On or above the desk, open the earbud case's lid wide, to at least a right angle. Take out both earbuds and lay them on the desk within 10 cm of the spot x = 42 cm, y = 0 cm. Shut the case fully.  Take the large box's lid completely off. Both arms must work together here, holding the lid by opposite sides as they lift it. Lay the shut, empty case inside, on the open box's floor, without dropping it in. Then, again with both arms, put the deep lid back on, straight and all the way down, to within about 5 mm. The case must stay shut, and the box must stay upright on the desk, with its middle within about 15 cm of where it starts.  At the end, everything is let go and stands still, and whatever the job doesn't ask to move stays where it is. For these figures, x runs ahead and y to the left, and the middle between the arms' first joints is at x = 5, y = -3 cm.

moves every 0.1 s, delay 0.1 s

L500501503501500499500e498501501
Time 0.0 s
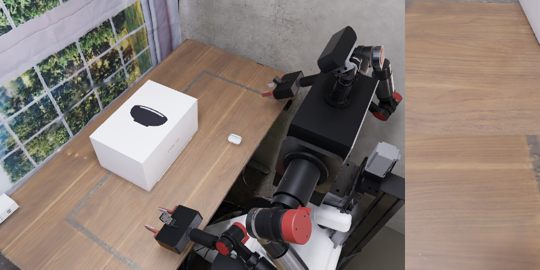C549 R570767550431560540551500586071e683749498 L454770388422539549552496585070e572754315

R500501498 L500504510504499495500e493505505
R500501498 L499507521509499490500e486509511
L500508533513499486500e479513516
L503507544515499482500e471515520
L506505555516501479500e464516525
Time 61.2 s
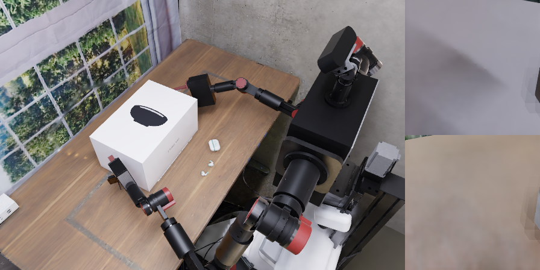C549 R465765536405531506530594483063e599755500 L412764442447531579470406516062e502754333

R497500491 L506500506
R498500495 L503501503
R499499496 L503500503
R499499495 L504499503
R499499495 L505499503
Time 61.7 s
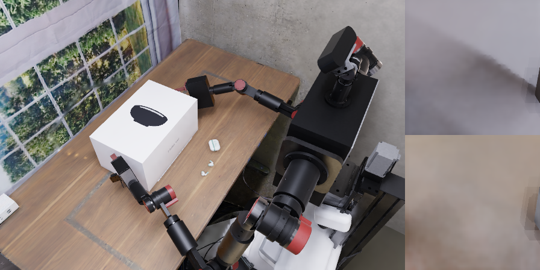C549 R464765533405531506530594483063e598754498 L414764444446531578471406517062e504755336

R500498494 L505499504
R500499496 L504499503
R500494498 L502494502
R500489498 L501489501
R499487497 L502487501
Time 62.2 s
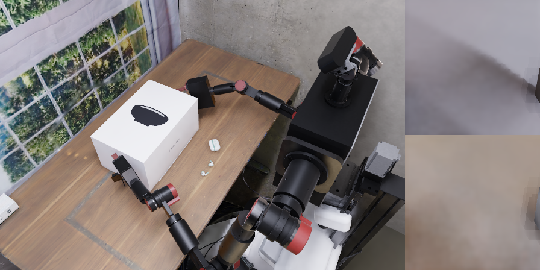C549 R465765533406532508530594483063e599754497 L415764444446532578470406518062e505756337

R499485497 L501485502
R499492498 L501491502
R499498498 L501497501
R499499497
R499498497 L501499502
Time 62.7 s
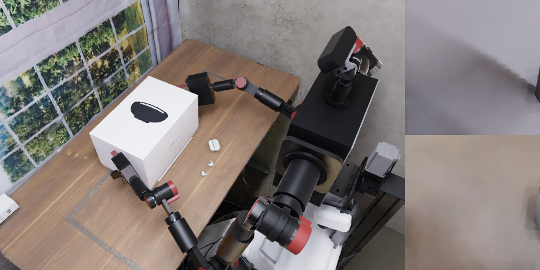C549 R465760533405532508530594484063e597754496 L415760444446532578469406517062e504755337

R499498498 L501499502
R499499498
R499499498 L501499501
R500499498 L501499501
R500499497 L501499502
R499499497 L501499502
R499499498 L502499501
R499499498 L502499501
R499499498 L501499502
R500499498 L501498502
R500498497 L501499501
R499499497
R493498496499497501500 L504497498500498501500
R488497494499495501500 L507497494500495501500
R488496494500495500500 L507498494501495500500
R488496494500494500500 L507498495501496500500
R486496493499494500500 L508497495500495500500
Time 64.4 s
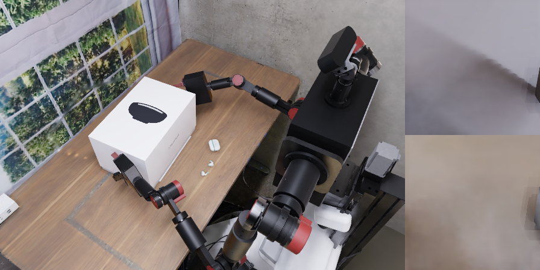C549 R460759533405531503530594486063e594752501 L416759441440532574469406515062e511759341

R487496492499494500500 L508497495500495500500
R493492494499496500500 L506493499
R498488496 L504490503
R500487496 L503488504
R500487496 L503487504
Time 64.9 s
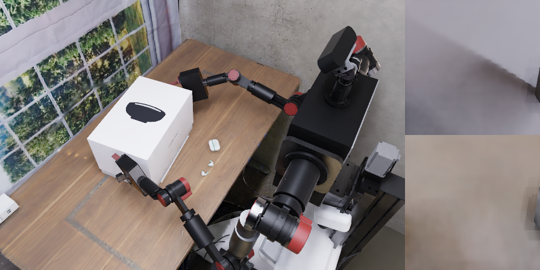C549 R457756532405531498531594488063e591749505 L418756438436532570468406513062e517761344

R500486496 L502486504
R499486496 L502486504
R499486495 L503485503
R499485495 L503485503
R499485495 L502485503
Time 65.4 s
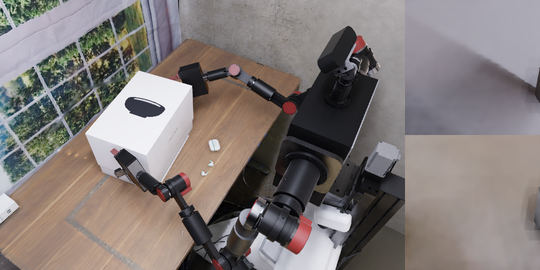C549 R457748533405531498531594488063e589748505 L418749438435532569468406513062e514760346

R500486495 L502486503
R500486495 L503486504
R499485495 L503486504
R499485495 L502485503
R499485495 L503485503
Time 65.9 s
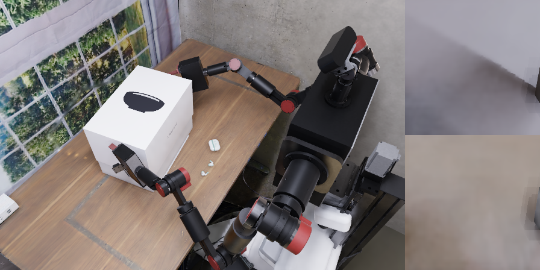C549 R457742533405531498531594488063e587746506 L418742438435532569468406513062e511758348

R499485495 L503485504
R499486495 L503486504
R499485495 L503486504
R500485496 L503486504
R500485495 L503485504
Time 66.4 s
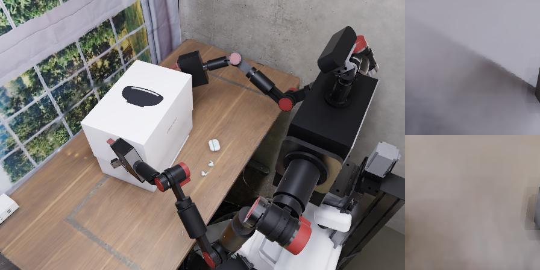C549 R457734532405531498531594488063e584744507 L418734438435532569468406513062e507756350

R499485495 L503485503
R499485495 L502485503
R499485495 L503485504
R500485495 L503485504
R500485495 L503485504
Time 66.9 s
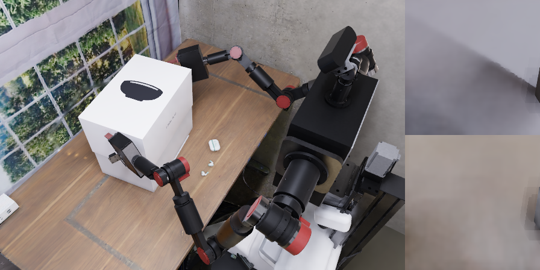C549 R457726532405531498531594488063e581741508 L418727438435532569468406513062e502754352

R499485495 L503485504
R499485495 L503485504
R499485495 L503485504
R499485495 L504486504
R500485495 L504486504
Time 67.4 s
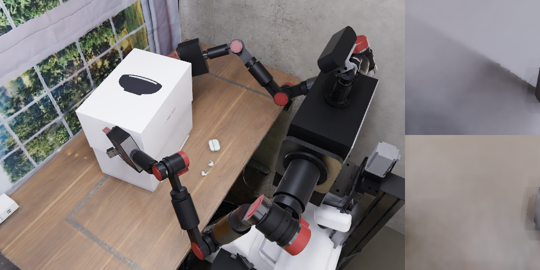C549 R457719532405531498531594488063e578738509 L418719438435532569468406513062e498750355

R500485495 L503485504
R499485495 L503485504
R499485495 L503485504
R500484495 L503485504
R500485495 L504485504
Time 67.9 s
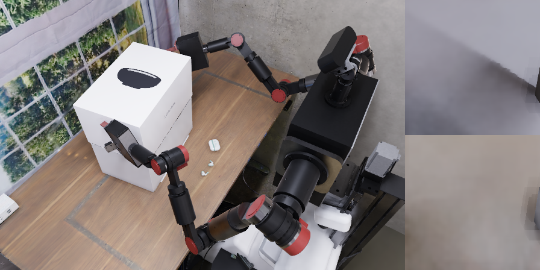C549 R457712532405531498531594488063e575735510 L418712438435532569468406513062e494747357

R499491495 L504491504
R499497495 L503498504
R500499495 L503500504
R500499495 L504499504
R500499495 L504499504
R500498495 L503499504
R499498495 L503499503
R499499495 L504499504
R500499495 L504499504
R500498495 L503499504
R499498495 L503499504
R499499495 L504499503
R500499495 L504500504
R500499495 L503500504
R500499494 L503499504
R500498495 L504499504
R499498495 L503499503
R499499495 L503499504
R500499495 L504499504
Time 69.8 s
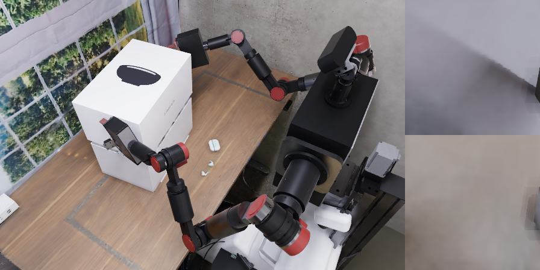C549 R457709532405531498531594488063e574734511 L418709438435532569468406513062e492745358

R505499497 L508499507
R510499500499500501500 L511499510501503500500
R512499501 L513500511501503499500
R512499501498500500500 L513500511
R512498501 L513499512500502500500
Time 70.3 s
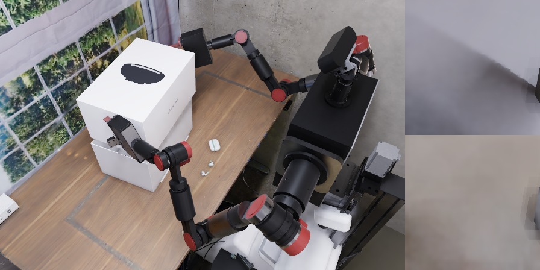C549 R461709535405531499531594487063e576736511 L421709441436532570468406514062e493746360

R512498501499500500500 L513499511
R508499500 L510500509501503500500
R508499499 L510500509501503500500
R511499500498500501500 L512499511
R512499501 L513499511
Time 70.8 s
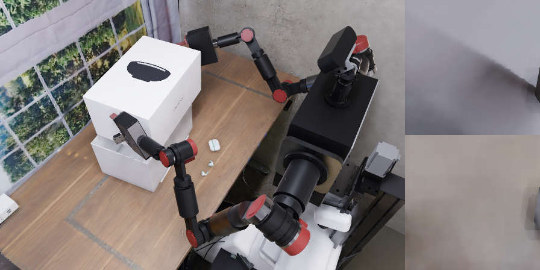C549 R467709538405531501531594487063e578738512 L425709445437531571469406514062e494746362

R512499501499500500500 L513500511500503499500
R511499501 L513499511500503499500
R511499501499500500500 L513499511
R508498499 L511499509
R508499499 L511499509501503500500
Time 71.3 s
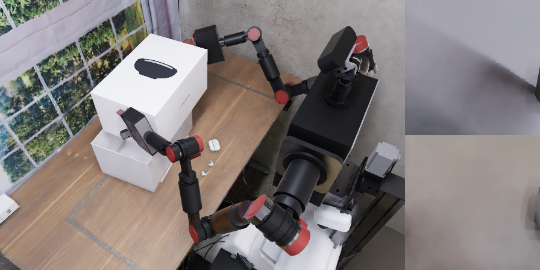C549 R473709541405531503531594486063e581740513 L430709449438532572468406515062e496746366

R511499500499500501500 L512500511501504500500
R512499501 L513500511501503500500
R512499501 L513499511
R511498501498500500500 L513500511500503499500
R511498501 L513500511501504499500
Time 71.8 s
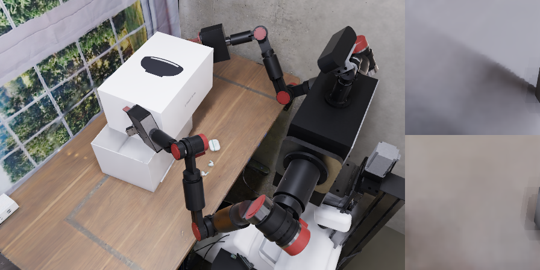C549 R480709544405531504530594486063e583742514 L435709452440532573469406515062e498747367

R508498499499500501500 L511499509501503500500
R508499499 L511499509501503500500
R511499500499500500500 L512499511501504499500
R512498501 L513500511501504499500
R511499501499500500500 L513500511501504499500
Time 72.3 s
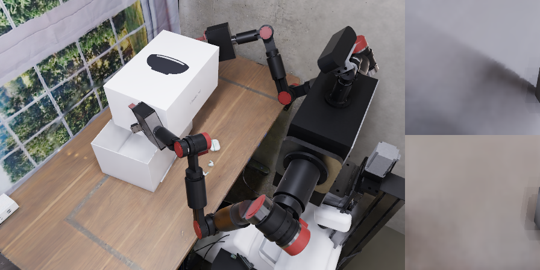C549 R485709546405531506530594485063e585744515 L439709456443531576469406516062e499747369

R511499501499501501500 L514499511501505499500
R511499501 L514499511501505500500
R508499499 L511500509501503500500
R508498499499500500500 L511500509501503499500
R510498500 L512499510501504499500
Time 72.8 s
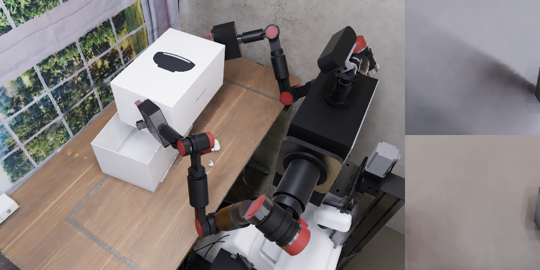C549 R491709550405531508530594485063e588745516 L443709460446531579470406516062e500747370

R511498501499500501500 L513499511501505499500
R512499501499501501500 L514499511501505499500
R512499501 L514499511501504500500
R511499501 L514500511502504500500
R507499499499500500500 L511500509501504499500
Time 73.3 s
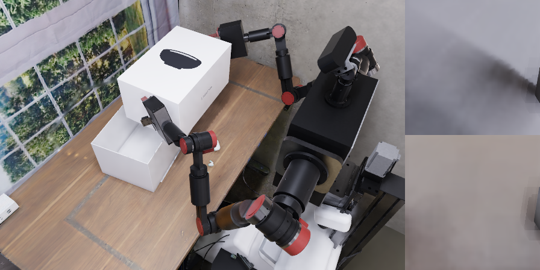C549 R498709553406531511529594484063e590747518 L448709464451530582470406517062e501747371

R507499499 L510499509501504499500
R510498500 L513499510501504499500
R511499500498500500500 L514499511501504499500
R511499501 L514499511501504499500
R511499501499500501500 L514499510501505499500
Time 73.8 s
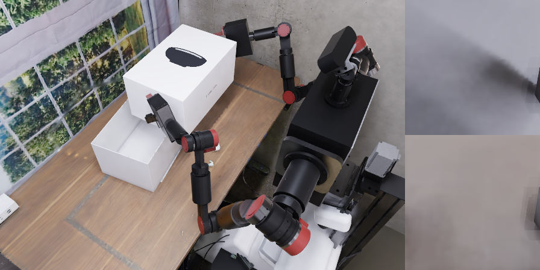C549 R504709556406532513530594484063e592748520 L453709468455530584470406517062e502748372

R512499501 L514500511501505499500
R508499498499500500500 L511500509501503500500
R507499499 L512499508502503500500
R510499500499500501500 L513499510501504499500
R511498500 L514499511501505499500
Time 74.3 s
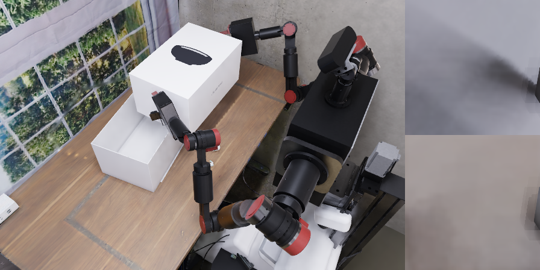C549 R509709559406532515529594484063e594749521 L457710472459529586470406517062e503748373

R511499500498500500500 L514498510501505499500
R511499501499501500500 L514499511501504499500
R511498501 L515499511502504499500
R507499499 L511499508501504500500
R507499499 L511499508501504500500
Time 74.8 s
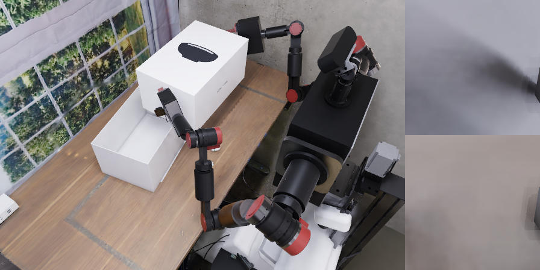C549 R516709562407532518529594483063e597750523 L462709476464528589471406518062e504748374

R510499500499500501500 L514498510501504499500
R511499500 L515499510501504499500
R511499500499500500500 L514499510501504499500
R511499501 L514499511501504499500
R511499501499500501500 L515499511502505499500
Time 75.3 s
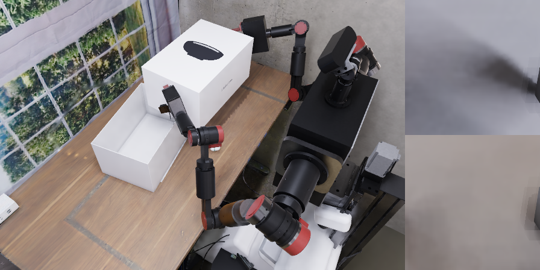C549 R523709565407532520529594482063e599750526 L467709480469528591471406519062e505747376

R507499499 L512499508501504499500
R506499498498500500500 L511499507501503499500
R509499499 L514498509501504499500
R511499501499500501500 L515499511501505499500
R511499501 L515499511501504499500
